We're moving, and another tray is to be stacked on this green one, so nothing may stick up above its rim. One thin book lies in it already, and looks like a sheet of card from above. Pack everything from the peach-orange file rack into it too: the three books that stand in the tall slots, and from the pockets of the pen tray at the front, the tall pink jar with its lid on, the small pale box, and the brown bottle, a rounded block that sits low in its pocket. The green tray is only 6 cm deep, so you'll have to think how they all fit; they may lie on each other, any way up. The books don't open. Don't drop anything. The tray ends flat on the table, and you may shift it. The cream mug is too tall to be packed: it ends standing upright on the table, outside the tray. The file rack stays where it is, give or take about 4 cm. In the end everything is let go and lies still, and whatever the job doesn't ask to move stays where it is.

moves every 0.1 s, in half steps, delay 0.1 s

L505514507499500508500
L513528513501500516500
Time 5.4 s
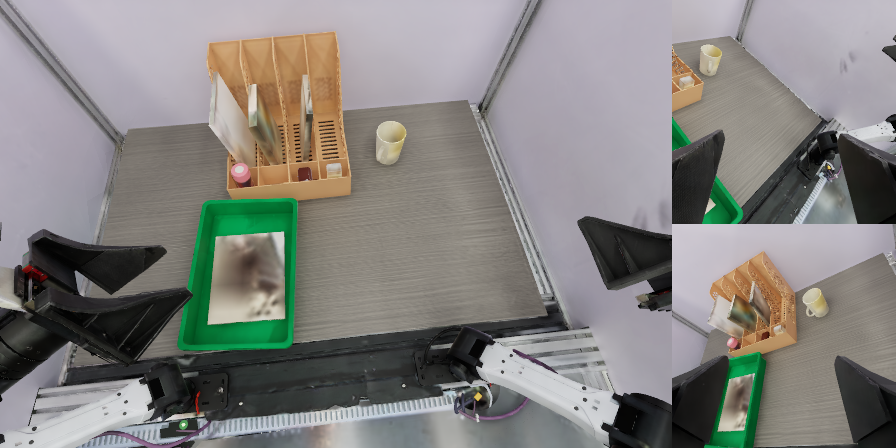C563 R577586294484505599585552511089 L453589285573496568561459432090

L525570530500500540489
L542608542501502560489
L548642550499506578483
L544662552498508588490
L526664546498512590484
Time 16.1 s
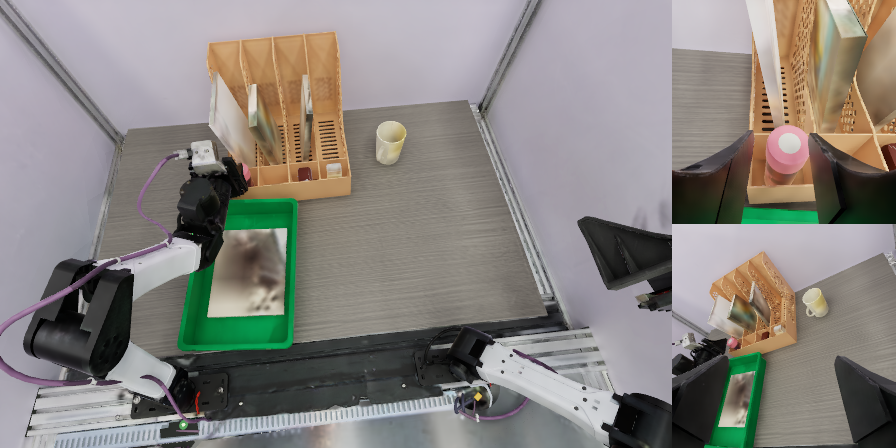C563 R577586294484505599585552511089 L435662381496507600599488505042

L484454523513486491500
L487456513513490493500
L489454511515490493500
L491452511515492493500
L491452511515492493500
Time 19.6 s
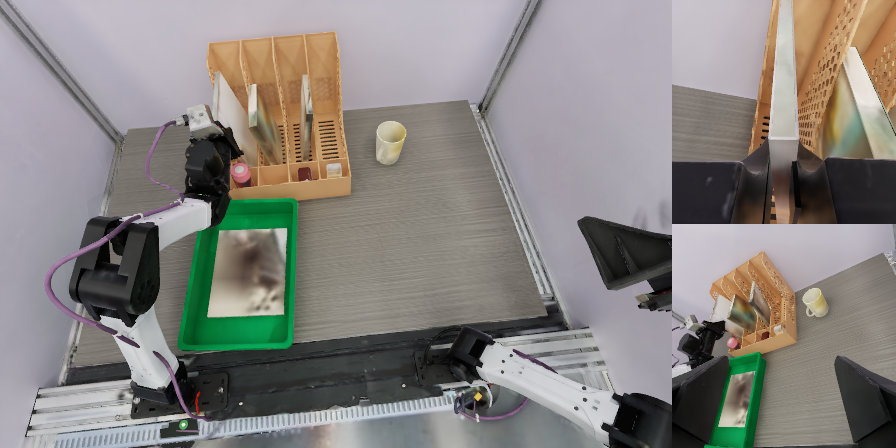C563 R577586294484505599585552511089 L431659403489499599597479511006

L506516503495502506495
L508500499497502508495
L512462497505500512495
L514424497510500519496
L520378498512498525496
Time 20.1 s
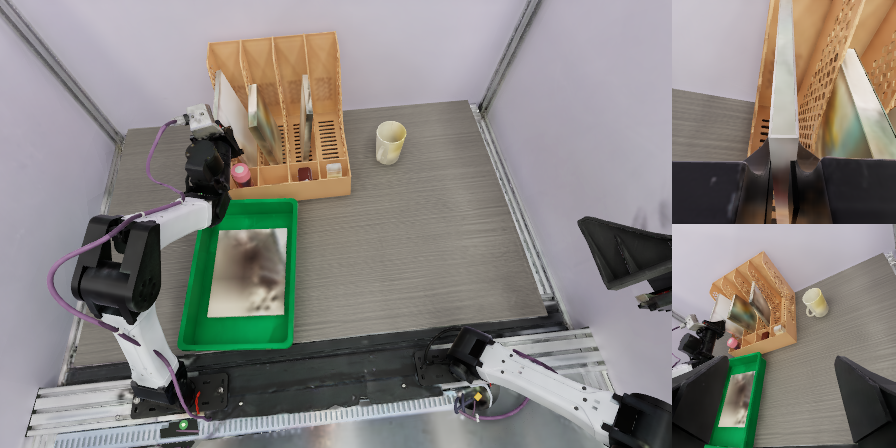C563 R577586294484505599585552511089 L432659404490498600598482509006

L518332498512496527496
L517292493514494525495
L516254483518494524495
L511248441525494516495
L509260400529492511495
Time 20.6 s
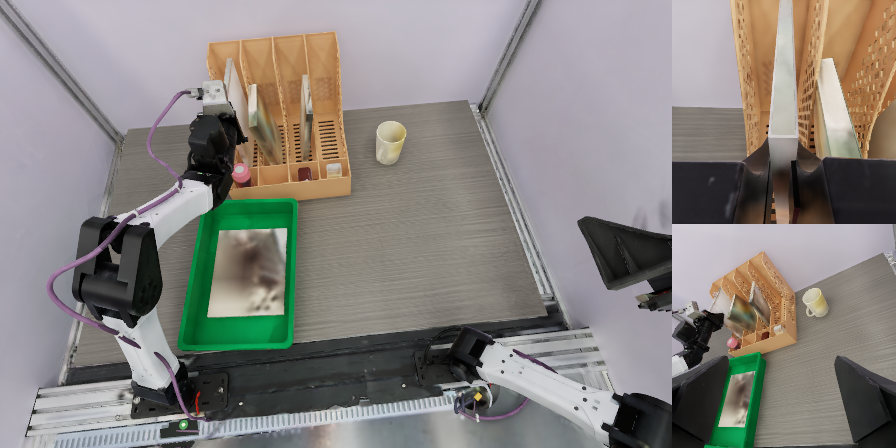C563 R577586294484505599585552511089 L437646407493505600600500507006

L503302350522494502495
L498344321514494497495
L485390302491496489495
L474416299473498486495
L468442311456504478494
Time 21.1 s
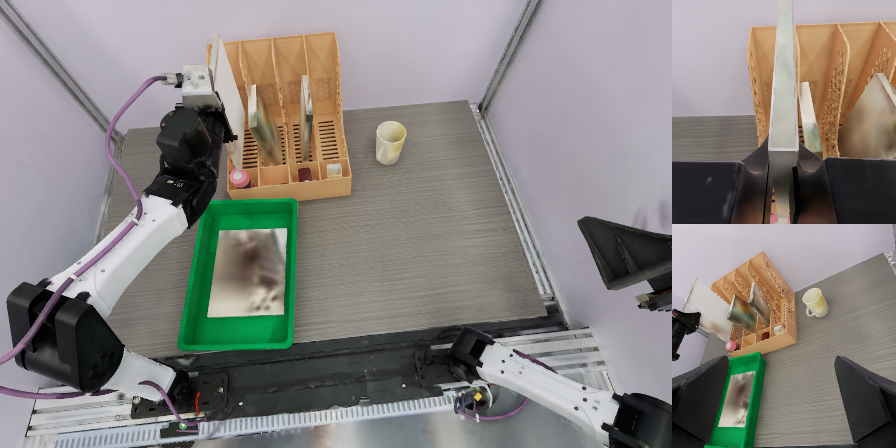C563 R577586294484505599585552511089 L440623380495507600600502505007

L471464325446508471495
L481482356441516463495
L491490379438522456495
L497498393438526450495
L509502398438530446495
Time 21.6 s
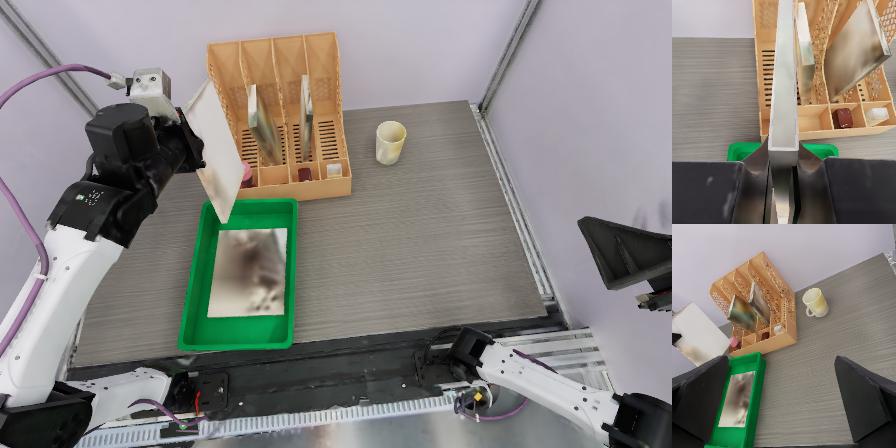C563 R577586294484505599585552511089 L434621356507543590599486499007

L524508414439534444495
L533514423437538442495
L538520429435542440495
L540516429437542438495
L542518429441544439495
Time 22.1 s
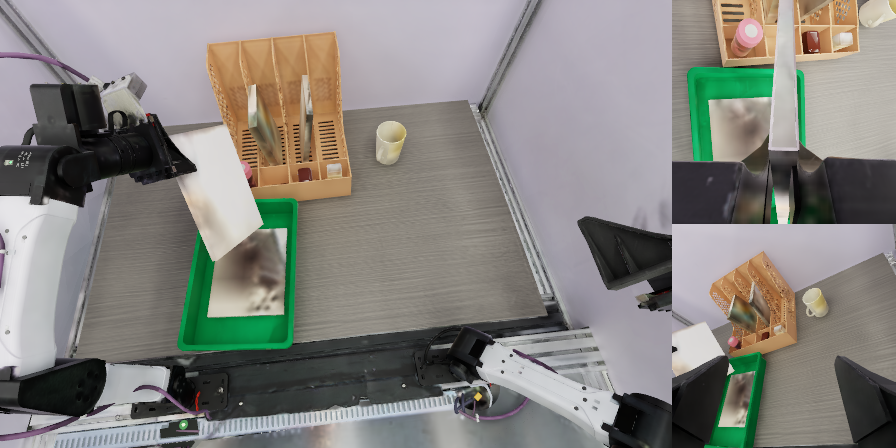C563 R577586294484505599585552511089 L433627347537569563589455497006

L544520430445544441495
L546530436449546443495
L543538442451544445496
L542558458456542450496
L539576471460538454496
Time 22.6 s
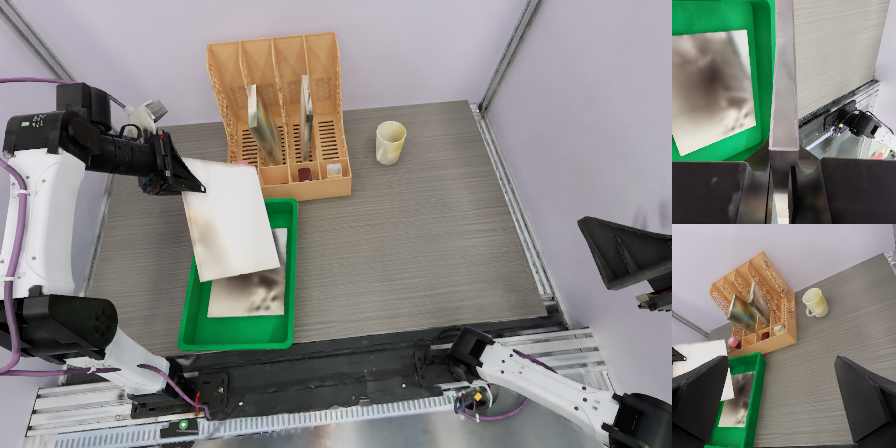C563 R577586294484505599585552511089 L436643343566571524573432500005

L535596487467534461496
L532616497469532465496
L529594494475524470496
L527564494482518472496
L527512484490510475496
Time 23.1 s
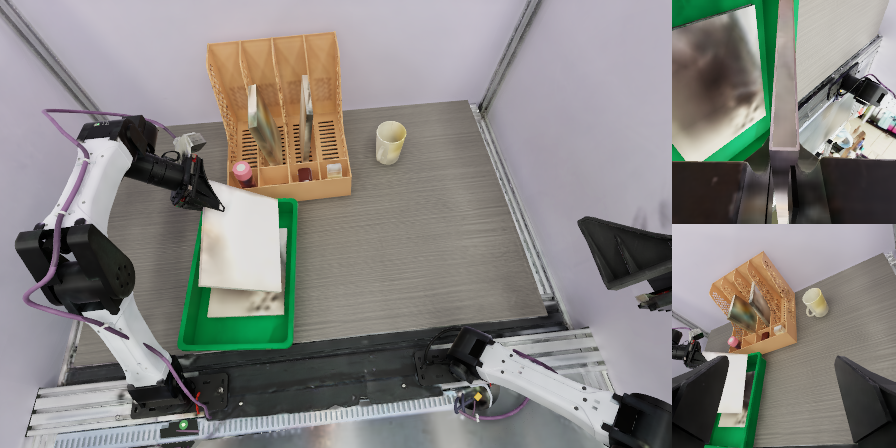C563 R577586294484505599585552511089 L437667348574567503567426501005

L530476477494506477496
L531460471492502477496
L529460470490500479496
L529460470490500481496
L529460468488498481496
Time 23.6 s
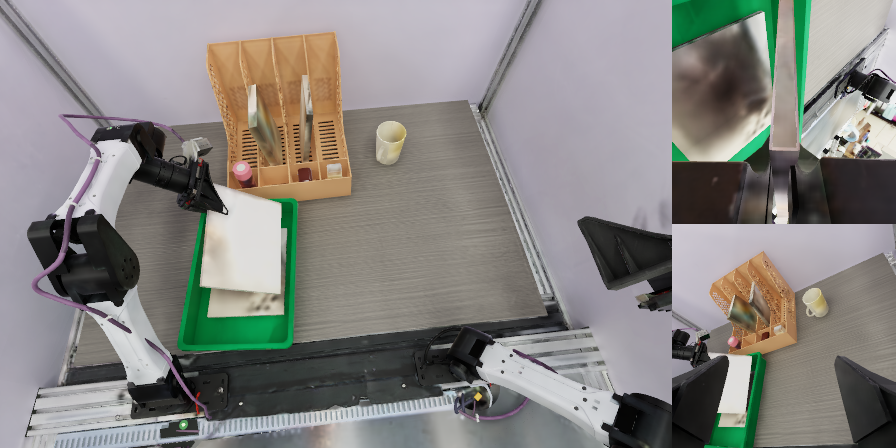C563 R577586294484505599585552511089 L437668348576565503565424497005

L527462470487498483496
L521466472489498485496
L516468475491498489496
L512472483495498493496
L507478489
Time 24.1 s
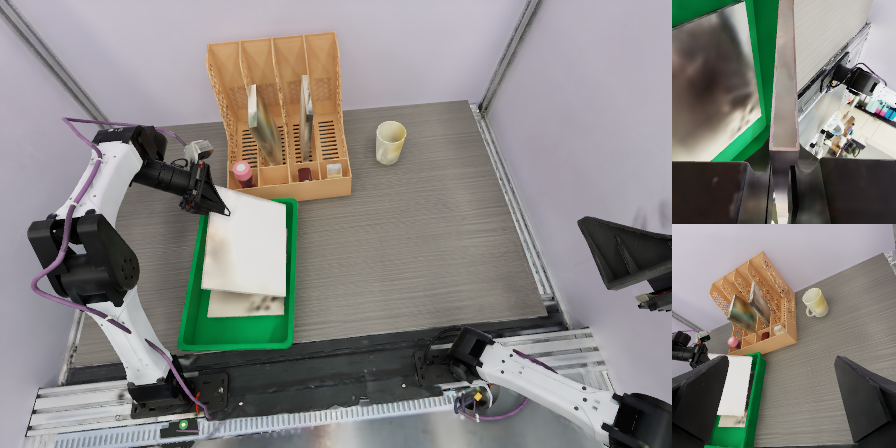C563 R577586294484505599585552511089 L440666345580560500560420501005

L503488494
hold
L498506502
L498508504
L498508504
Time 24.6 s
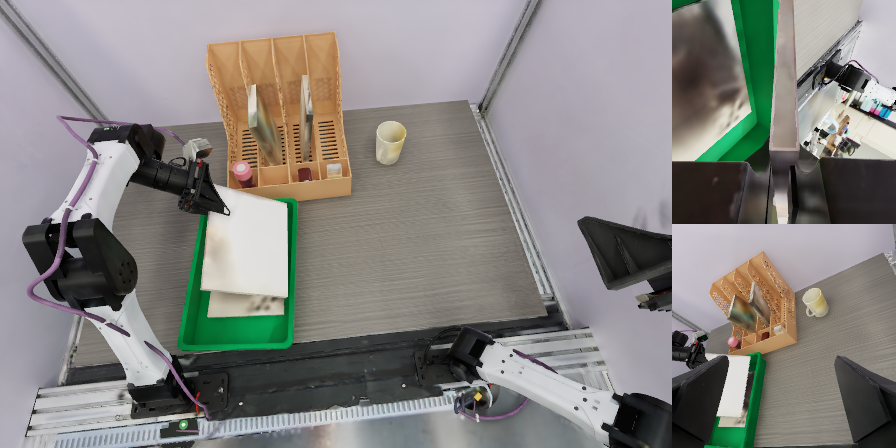C563 R577586294484505599585552511089 L440663344581559501559419502005

L498508504
L498508504
L498508504
L498508504
L498508504
L498508504
L499508506494504501496
L501506506488506503496
L503528538497508506496
L502550566509510507496
L498582564517508508496
L495606556521506508496
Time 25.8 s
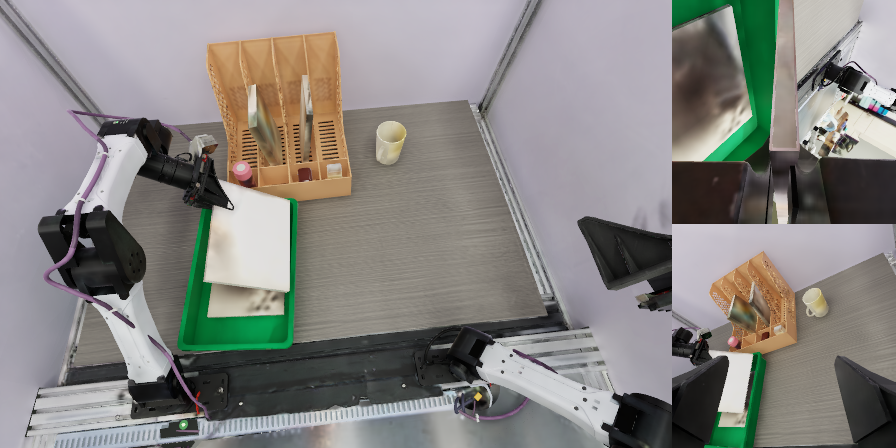C563 R577586294484505599585552511089 L442667351581559498559419501005

L492602523511504507496
L492598503501504506496
L489586491495504512497
L483578484490506517497
L479570486492506523520
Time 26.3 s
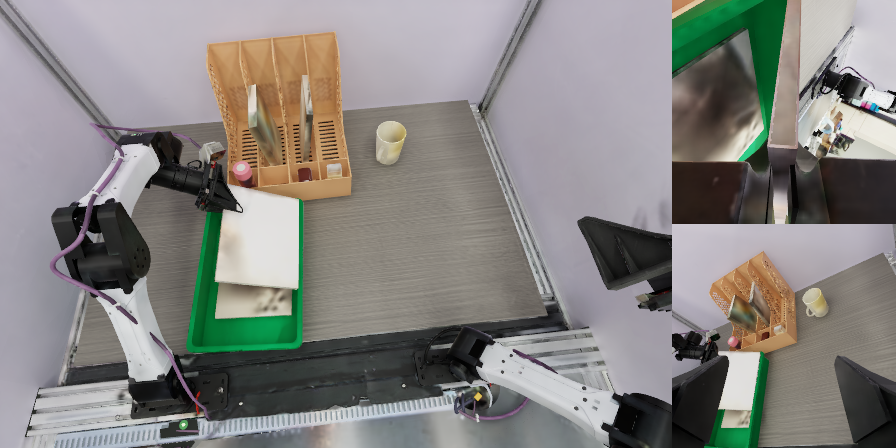C563 R577586294484505599585552511089 L444674352586551500551414501005

L477566488492506525520
L473566490495504530528
L472554496502502526512
L464556499507498537527
L455558504514494547520
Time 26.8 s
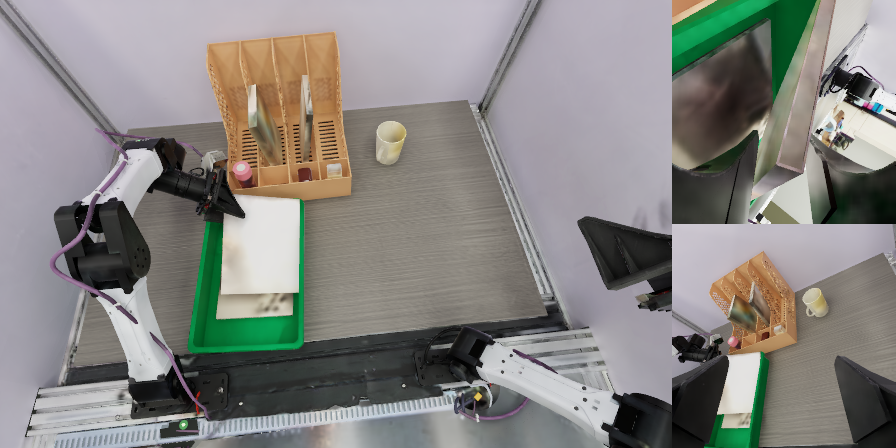C563 R577586294484505599585552511089 L442681349581558496558419506040

L455556508521494560529
L457548512524492566516
L460546519526494569514
L464552523526494571500
L464550527523496560500
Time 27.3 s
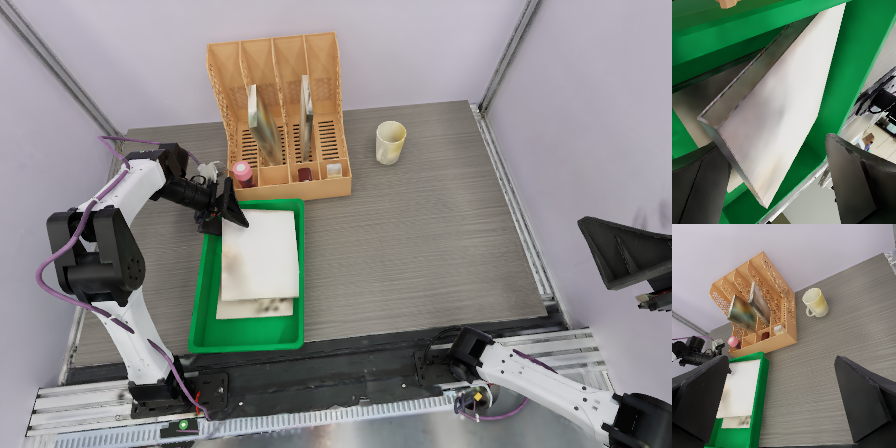C563 R577586294484505599585552511089 L439690346560580502580440505072

L464542527522496552500
L463526529519496538500
L465514527518498528500
L471502528518500522500
L474502526516500520500
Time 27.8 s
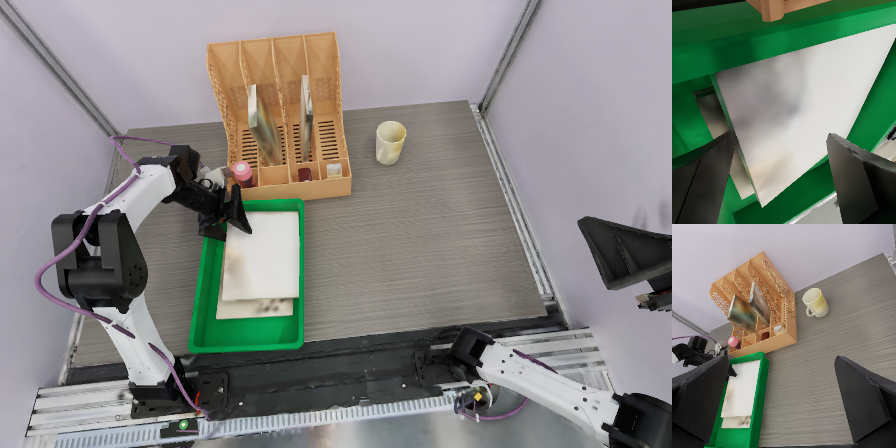C563 R577586294484505599585552511089 L438694346550586503586450505072

L474502526517500518500
L476502524517500518500
L476502522515500515500
L482502519511502513500
L485504509505502508500
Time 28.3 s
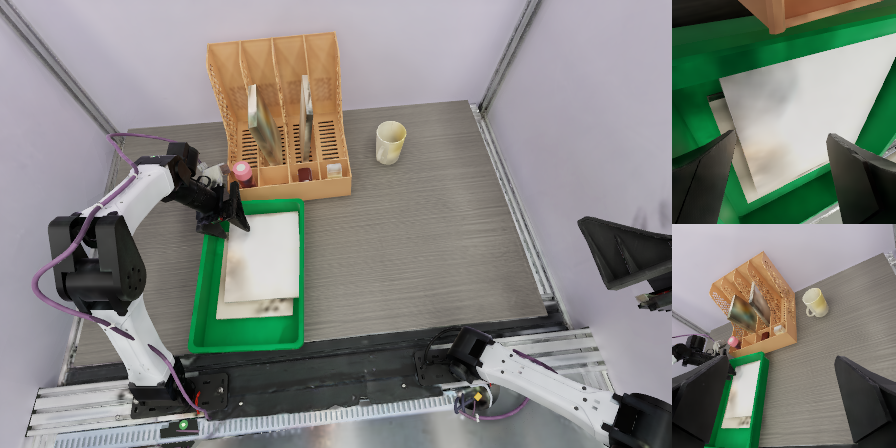C563 R577586294484505599585552511089 L435694349545589509589455502072

L492508501501502506500
L496506500
L498506500
L498506500
L498504500
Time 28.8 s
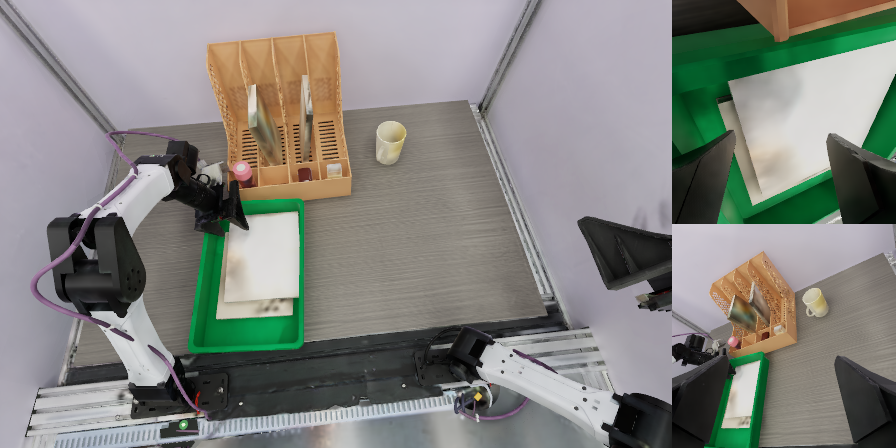C563 R577586294484505599585552511089 L435694349543590510590456502072

L498504500
L498504500
L498504500
L498504500
L498504500
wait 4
L496498500
L496490498
L490468497
L484446497
L474408496
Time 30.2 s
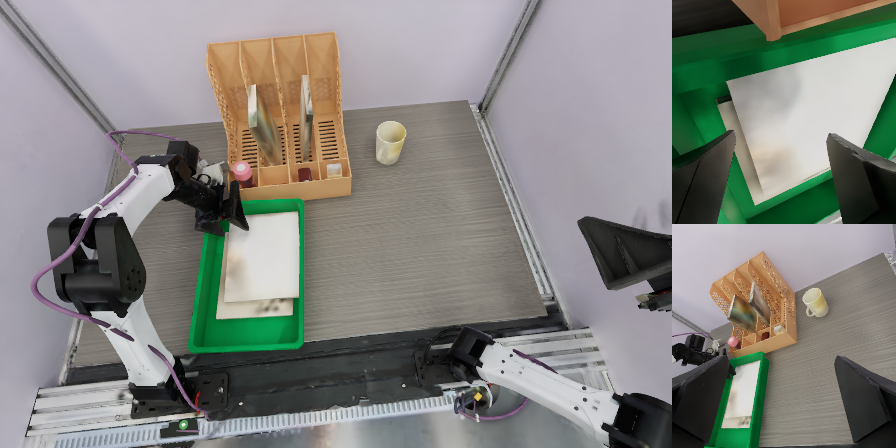C563 R577586294484505599585552511089 L434692350543590509590457499072

L470374495
L484368501514492501500
L500374502528490506500
L523400510545486512500
L538418527561482515500
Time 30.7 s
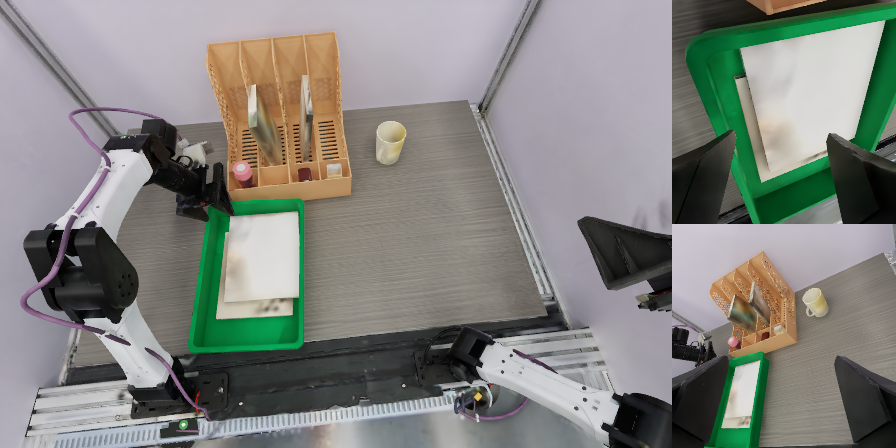C563 R577586294484505599585552511089 L430674352537590525593463495072

L550442545571478518500
L552450567579476517500
L549444585587472518500
L548434593591468516500
L552422595595466516494
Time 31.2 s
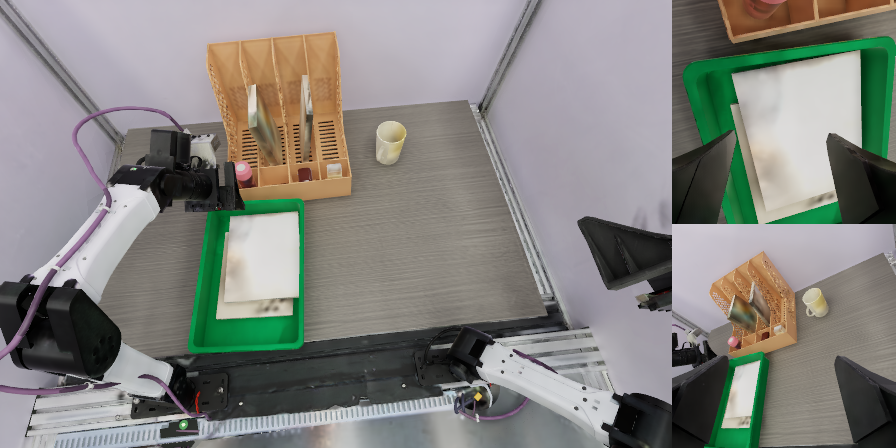C563 R577586294484505599585552511089 L438671356522579557598481489072

L556410595599464515494
L558402591599460513489
L557396587601458511493
L557390585600458509488
L559394581598458509492
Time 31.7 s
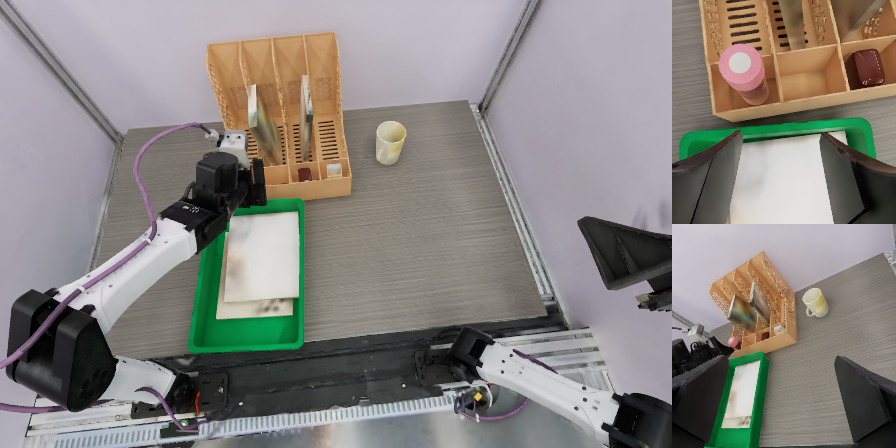C563 R577586294484505599585552511089 L452662367503543590600501496058

L563418582587462510488
L568440574577466511492
L574462575562476507495
L583462580554484505500
L597464589540494500500
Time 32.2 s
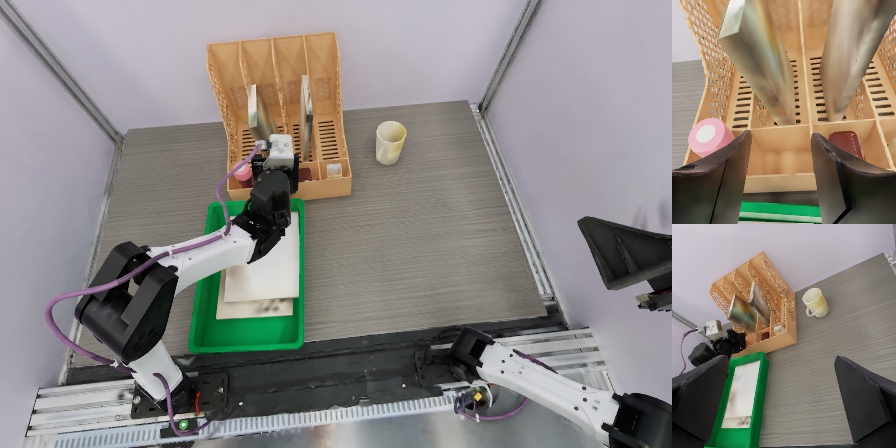C563 R577586294484505599585552511089 L468664383487506599598518511046

L605480588528504496500
L588490570518506496500
L572502549510508495500
L548496524508508495500
L535486511507506493500
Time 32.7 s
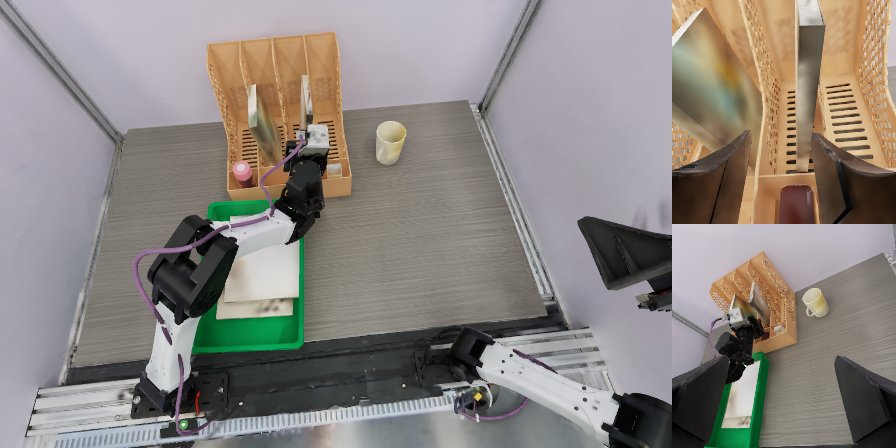C563 R577586294484505599585552511089 L479666394488499599597521512046

L526478506507506491500
L526478504507506489500
L526480504507504489500
L526480504507504489500
L524484504507504491500
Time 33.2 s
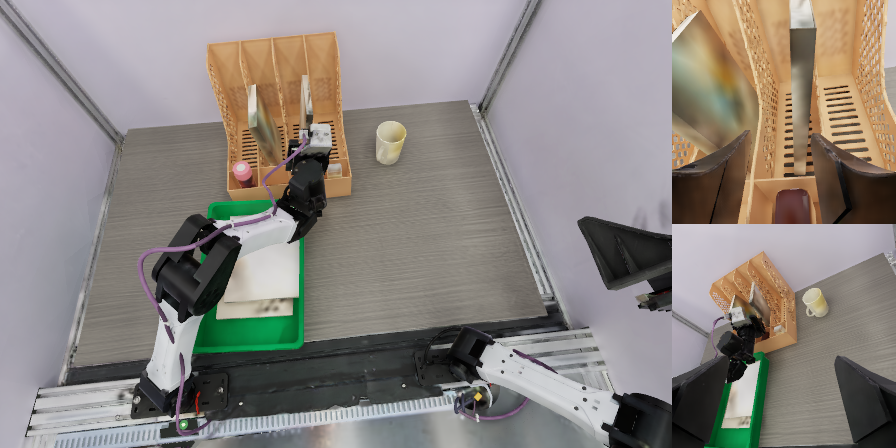C563 R577586294484505599585552511089 L480664395488498599597520512046

L516494501505504492500
L508504501503502494500
L502504500
hold
hold
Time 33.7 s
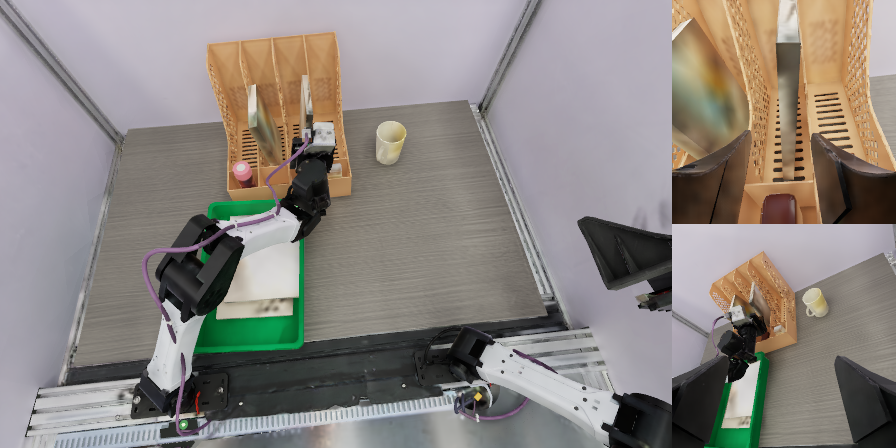C563 R577586294484505599585552511089 L482664395489497599598517511046

hold
hold
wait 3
L503512510498502502500
L504522518496504504500
L504536545494504503500
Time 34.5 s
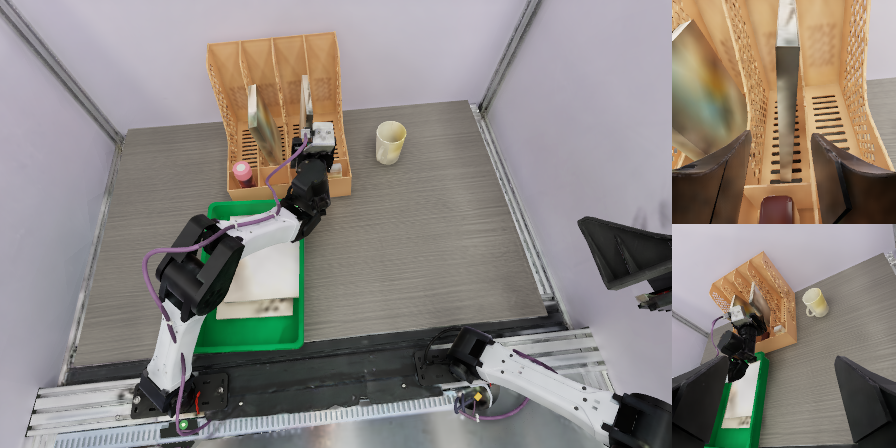C563 R577586294484505599585552511089 L483664395491496599598516510046

L500546566493504505500
L488546585494502503500
L474544590494498503500
L471528574496496502500
L477512554500496500500
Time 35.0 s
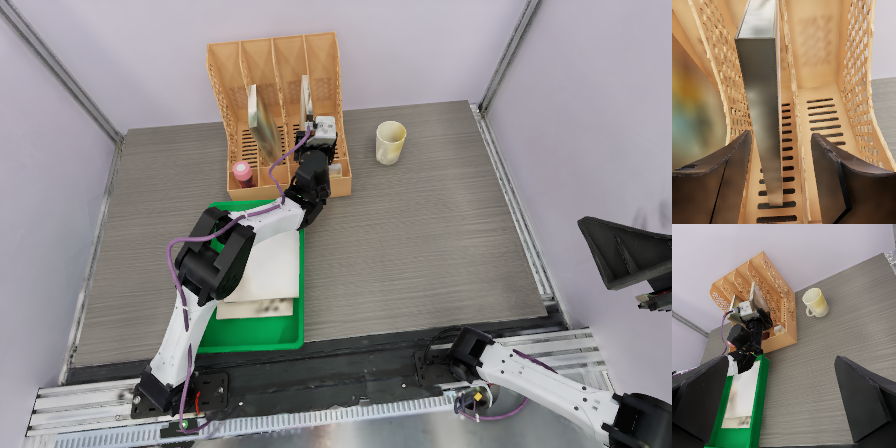C563 R577586294484505599585552511089 L482671409491497600598517509046

L489502529500498500460
L497498514500500500460
L497500508498500500466
L501502506498502502490
L503502506498502502491
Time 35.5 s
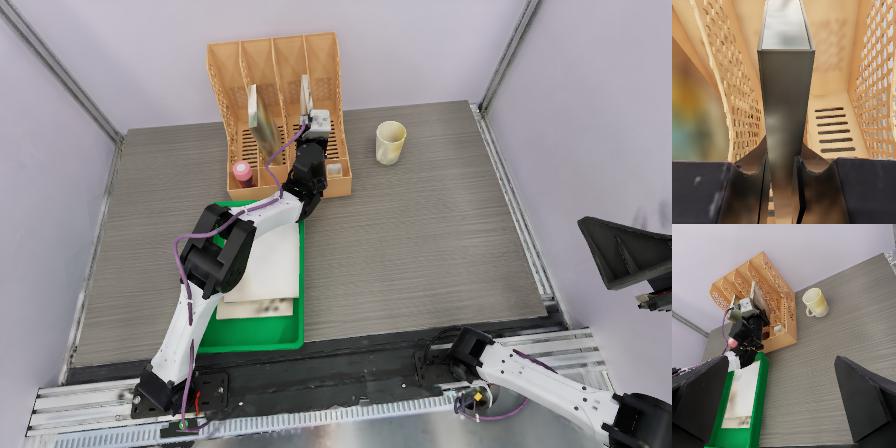C563 R577586294484505599585552511089 L480671412490496599598516511010

L504502504498502502491
L504500504
L502502504
L500488502502502500492
L500476502506502499492
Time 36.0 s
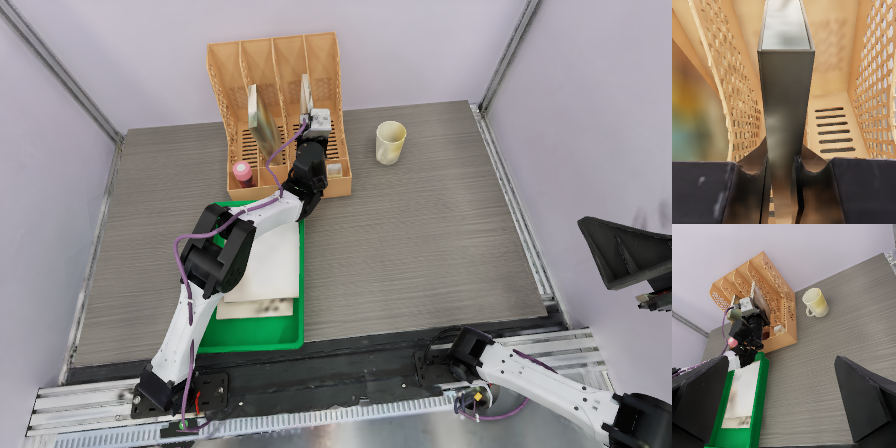C563 R577586294484505599585552511089 L480671412490497599598516511009

L494438501514502495492
L490402501523502492492
L484356499523502488492
L480310496526502482492
L477268488526500478492
L474228482527498472492
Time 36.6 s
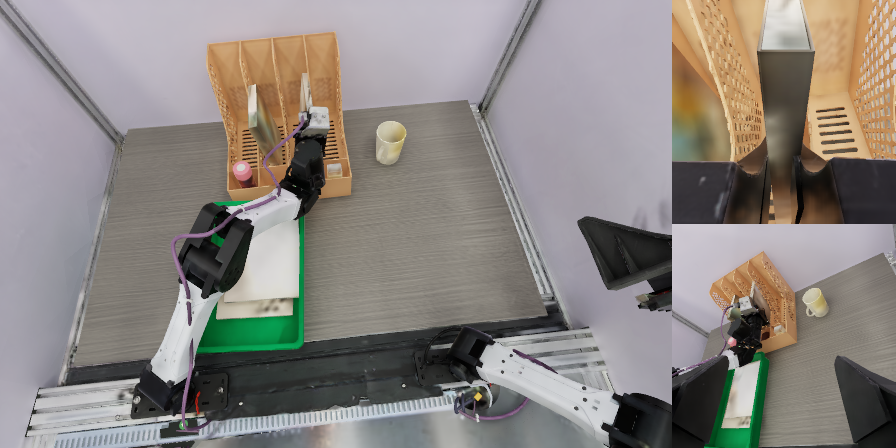C563 R577586294484505599585552511089 L479670413491500600598518509009

L479222442533498469492
L483236402535498469492
L481286370525500470492
L485346356511502471492
L483398378489510463492
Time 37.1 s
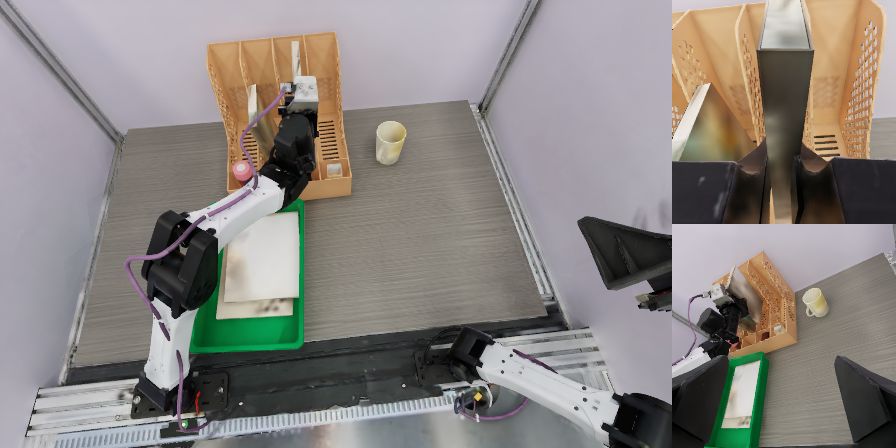C563 R577586294484505599585552511089 L478640401494496600599508506009

L472434403472516457492
L458454426456522452492
L445464435446526449492
L443470437442530449492
L453462436440532447492
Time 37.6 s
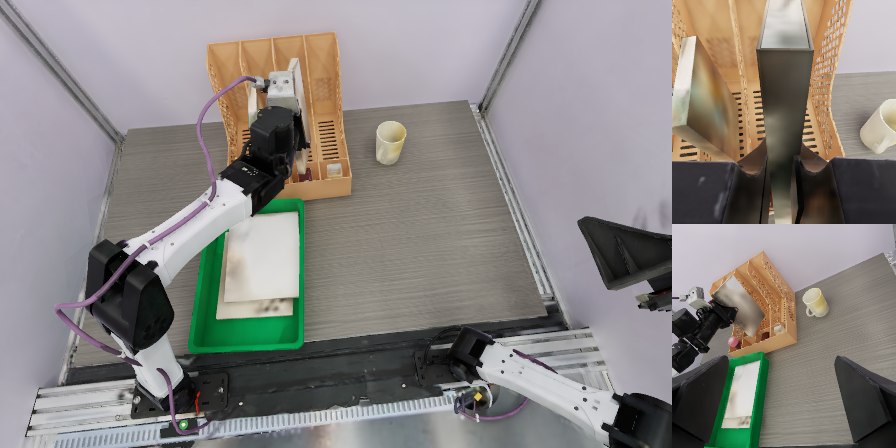C563 R577586294484505599585552511089 L473643387513533594598485492009

L470446431445534445492
L480434426447536443492
L488438413445538445492
L488444409442538447492
L488450407440536449492
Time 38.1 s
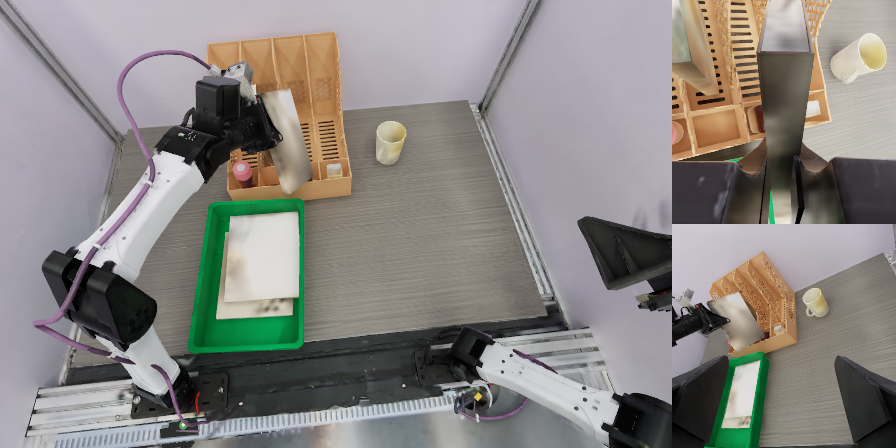C563 R577586294484505599585552511089 L466642378538558572589456489009

L490462407438536450492
L491488397431534458492
L490508381427532461492
L483534372433532466492
L475548371443532469492
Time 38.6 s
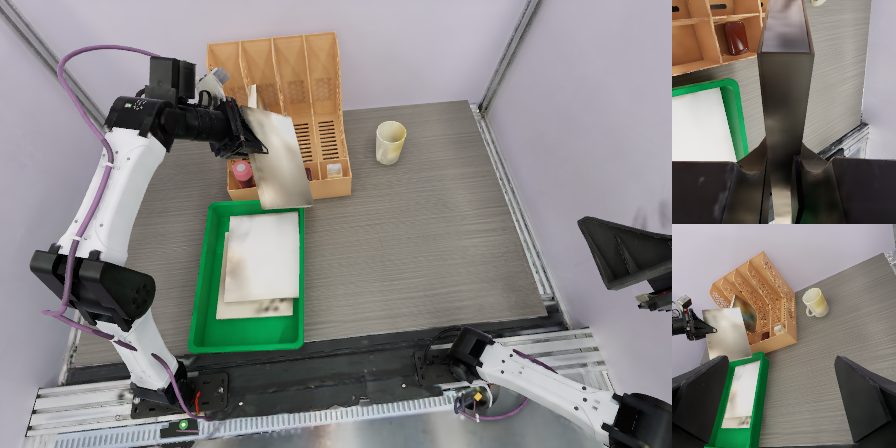C563 R577586294484505599585552511089 L461641364562569539574433500009

L462576380458532470492
L454594386470530473492
L451592393486530473492
L454580406503528470492
L468546431515526471492
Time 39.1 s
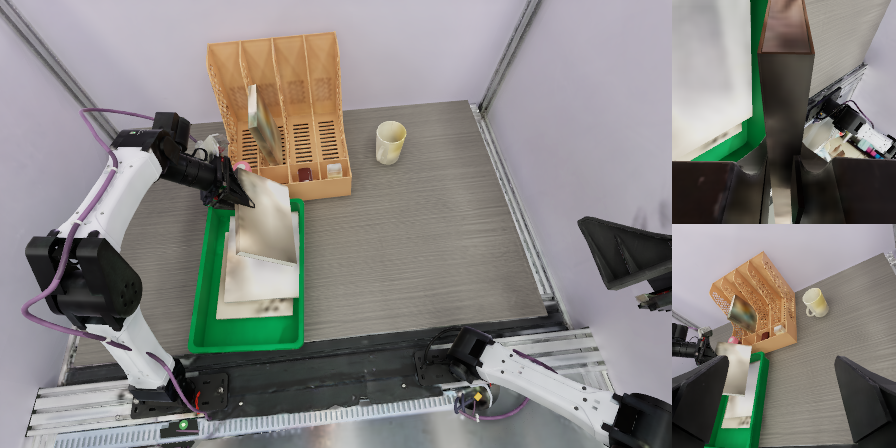C563 R577586294484505599585552511089 L449670344573568507567427514009

L480524448518522474492
L497488470520516478492
L510474477516512479492
L514470477510508483492
L514468475505504484492
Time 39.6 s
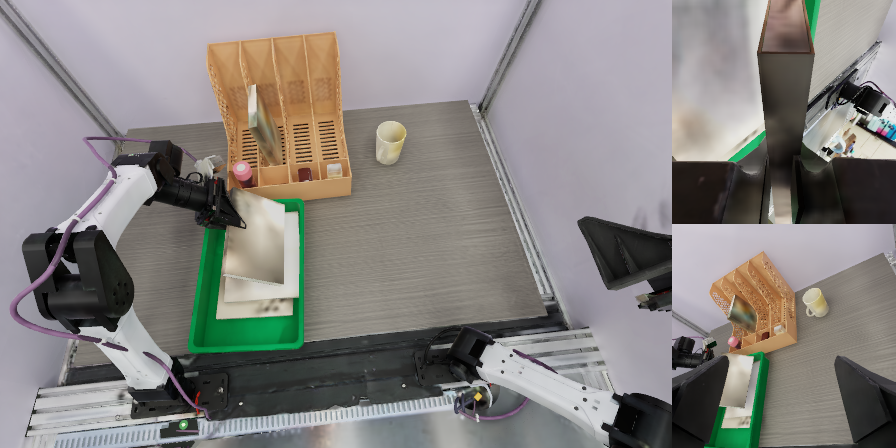C563 R577586294484505599585552511089 L446674342576565507564424504009

L512470475501504484492
L512470475501502486492
L512468477501502486492
L508472483501500490492
L505478488501500494492
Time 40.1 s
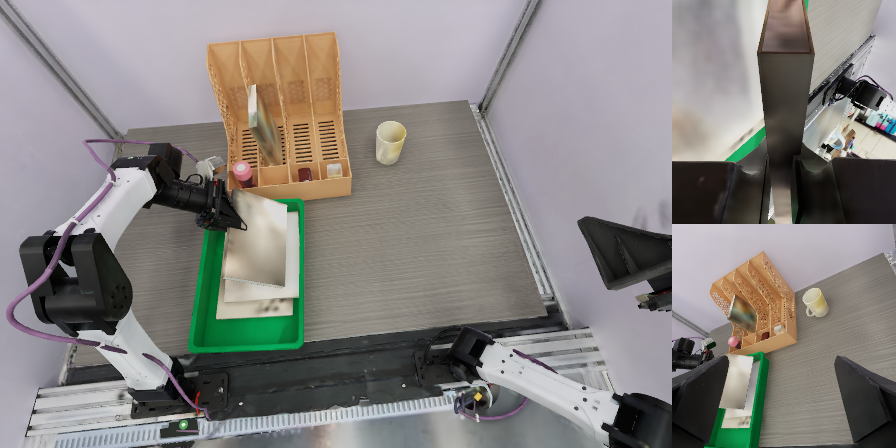C563 R577586294484505599585552511089 L448671340579561507561421501009

L503492494
L498504498
L498508500
L498508500
L498508502
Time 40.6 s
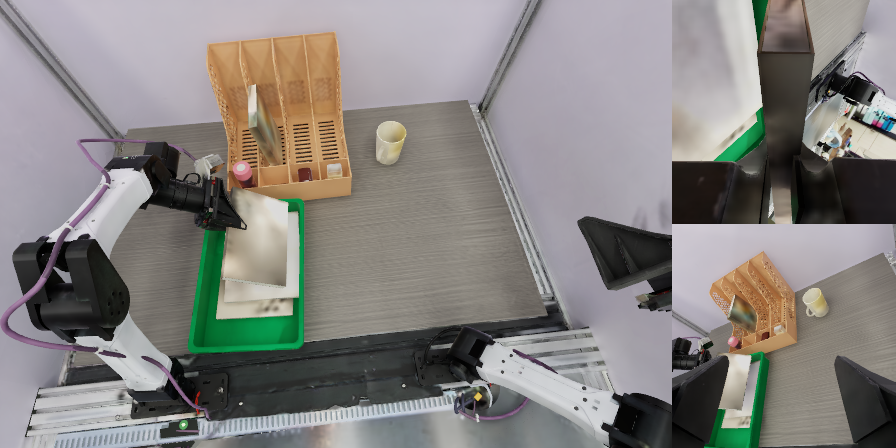C563 R577586294484505599585552511089 L448669339580559507559419501009

L498508502
L498508502
L498508502
L498508502
L500508502
L500518518506500503492
L501528534514498503492
L503556538514498503492
L503580536514498503492
L504586518504498502492
L504582504498500502492
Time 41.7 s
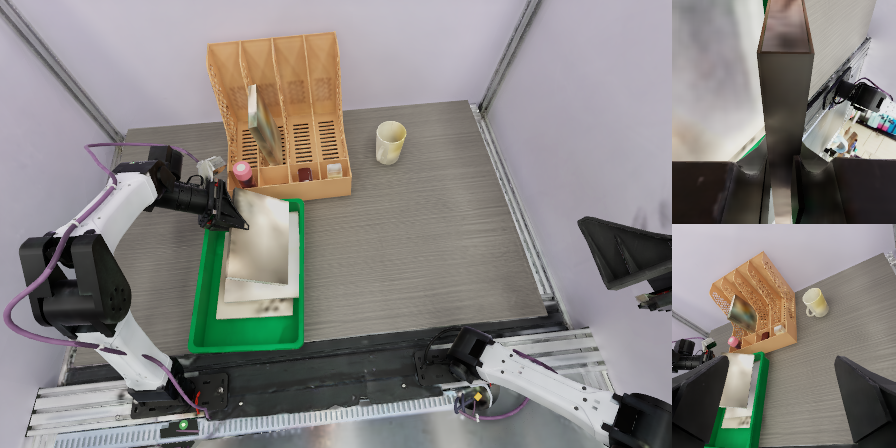C563 R577586294484505599585552511089 L448678341580559509559419499010

L505556494494500501492
L505536490492500501492
L505518494496500502516
L504512500498500502516
L498510502499500506528
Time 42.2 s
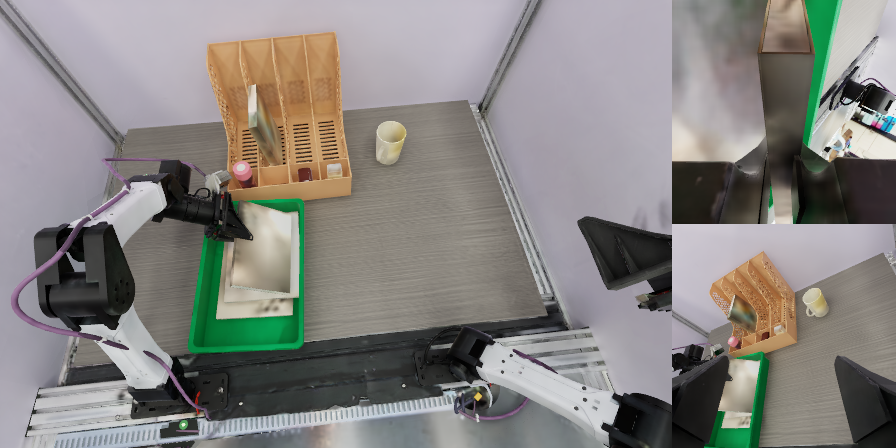C563 R577586294484505599585552511089 L448684339581559507559419503023

L490510501501502512515
L478522502500502524530
L466534501501502536520
L459546504502502546521
L457552506504502551507
